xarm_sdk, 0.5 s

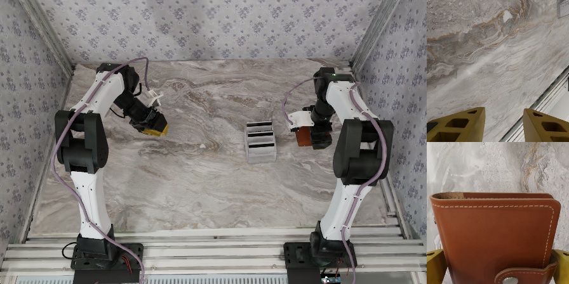R 367 -326 89, -1 -1 -100, 100 7 -1, 82. L 351 162 125, -27 -59 -76, -30 -70 65, 28. Camera -166 -7 970, 50 0 -87, 0 -100 -1
right.set_servo_cartesian([366.6, -326.2, 89.1, -179.6, 0.7, 94.0])
right.set_gripper_position(752)
left.set_servo_cartesian([351.3, 162.2, 125.2, 139.8, 0.8, -23.5])
left.set_gripper_position(256)

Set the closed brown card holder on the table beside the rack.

right.set_servo_cartesian([369.5, -331.6, 20.1, -179.1, 0.3, 94.5])
right.set_gripper_position(722)
left.set_servo_cartesian([351.4, 162.3, 125.2, 139.8, 0.8, -23.5])
left.set_gripper_position(254)
